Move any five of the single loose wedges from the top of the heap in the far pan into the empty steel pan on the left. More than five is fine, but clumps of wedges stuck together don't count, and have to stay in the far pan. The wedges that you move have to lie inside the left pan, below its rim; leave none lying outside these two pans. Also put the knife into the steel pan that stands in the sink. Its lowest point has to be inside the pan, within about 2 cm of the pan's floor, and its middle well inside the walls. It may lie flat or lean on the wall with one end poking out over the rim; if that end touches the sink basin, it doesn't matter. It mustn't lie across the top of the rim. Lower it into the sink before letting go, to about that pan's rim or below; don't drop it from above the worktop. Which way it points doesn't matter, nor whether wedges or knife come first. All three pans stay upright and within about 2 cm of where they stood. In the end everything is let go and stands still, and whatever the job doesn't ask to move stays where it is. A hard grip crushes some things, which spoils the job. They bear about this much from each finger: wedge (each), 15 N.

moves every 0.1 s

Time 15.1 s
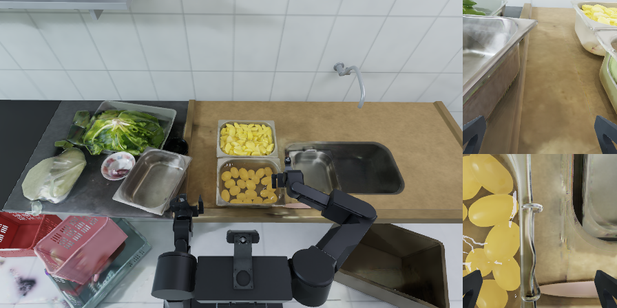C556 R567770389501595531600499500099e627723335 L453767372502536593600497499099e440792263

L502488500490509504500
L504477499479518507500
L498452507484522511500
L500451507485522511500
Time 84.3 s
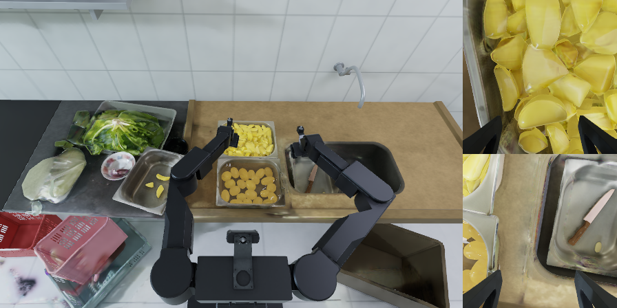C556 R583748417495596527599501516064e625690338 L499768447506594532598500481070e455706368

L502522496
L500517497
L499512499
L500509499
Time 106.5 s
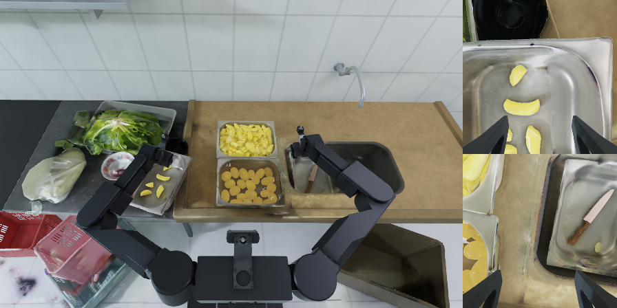C556 R583748417495596527599500516064e625690338 L424752411512593535594500467058e382705324

hold
hold
hold
hold
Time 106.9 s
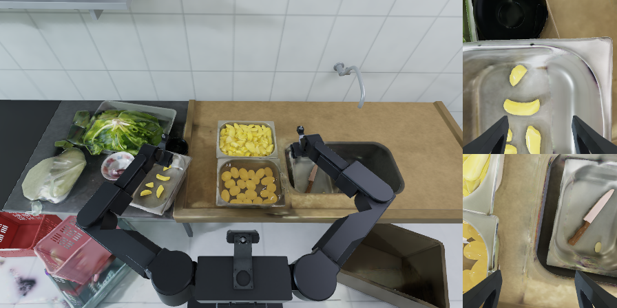C556 R583748417495596527599500516064e625690338 L424752411512593535594500467058e382705324

hold
hold
hold
hold
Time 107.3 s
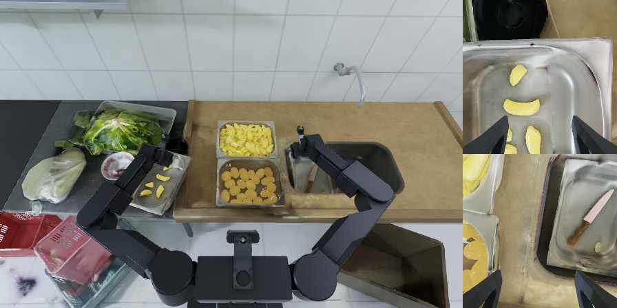C556 R583748417495596527599500516064e625690338 L424752411512593535594500467058e382705324

done
